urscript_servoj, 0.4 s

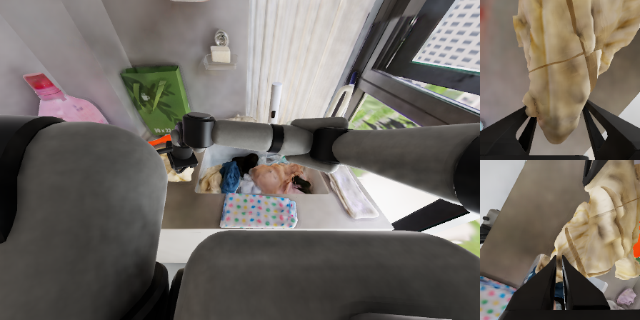R joints -56 -7 -70 -101 -15 58 -66, 379 267 104, 2 38 -93, 84 49 22, 9. L joints -39 107 -52 -110 39 10 -48, 387 441 76, 25 -28 -93, -80 -59 -4, 69. Torso joints 584. Base. Camera 64 61 472, 70 0 -71, 0 -100 0
servoj([-0.9765, -0.1188, -1.2152, -1.7690, -0.2698, 1.0169, -1.1501]) # right
rq_move(230) # right
servoj([-0.6837, 1.8709, -0.9006, -1.9180, 0.6813, 0.1692, -0.8444]) # left
rq_move(61) # left
set_torso([0.584])
set_base([0.000, 0.000, 0.0000])

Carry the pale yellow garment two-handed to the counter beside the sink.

servoj([-0.9328, -0.2162, -1.2465, -1.6285, -0.2893, 0.9633, -1.1210]) # right
rq_move(255) # right
servoj([-0.6309, 1.8338, -0.8993, -1.8124, 0.6687, 0.0959, -0.8566]) # left
rq_move(174) # left
set_base([0.000, 0.000, -0.0002])
